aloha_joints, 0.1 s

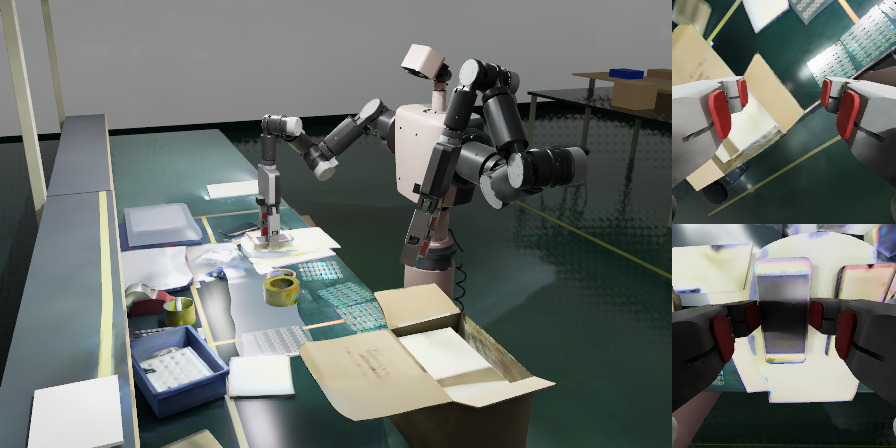R joints -45 75 -127 97 41 -121 -136, 425 -403 51, 3 0 -100, 0 -100 0, 62. L joints -69 28 158 111 24 133 -43, 299 457 314, 28 0 -96, -65 -74 -19, 105. Camera 908 1615 865, -32 -88 -34, -94 34 0
[-1.204, 0.495, 2.762, 1.937, 0.423, 2.323, -0.749, 1.00, -0.785, 1.313, -2.216, 1.693, 0.716, -2.117, -2.379, 0.58]

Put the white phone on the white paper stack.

[-1.204, 0.495, 2.762, 1.937, 0.423, 2.323, -0.749, 1.00, -0.809, 1.286, -2.203, 1.711, 0.714, -2.106, -2.397, 0.57]
